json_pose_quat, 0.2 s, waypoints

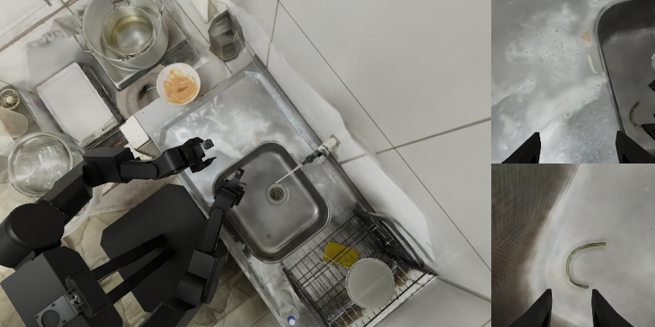R 462 23 79, 26 14 -95, 44 -90 -1, 30. L 471 169 259, 64 -9 -76, -15 -99 -1, 56. Camera 489 -26 1287, 6 8 -99, 81 -58 0
{"right": {"position": [0.462, 0.023, 0.079], "rotation": [0.037, -0.963, -0.225, -0.146], "gripper": 0.030}, "left": {"position": [0.471, 0.169, 0.259], "rotation": [0.021, 0.935, -0.074, 0.345], "gripper": 0.056}}

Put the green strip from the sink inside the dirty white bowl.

{"right": {"position": [0.462, 0.027, 0.059], "rotation": [0.030, -0.963, -0.229, -0.136]}, "left": {"position": [0.466, 0.168, 0.259], "rotation": [0.026, 0.935, -0.073, 0.345], "gripper": 0.057}}
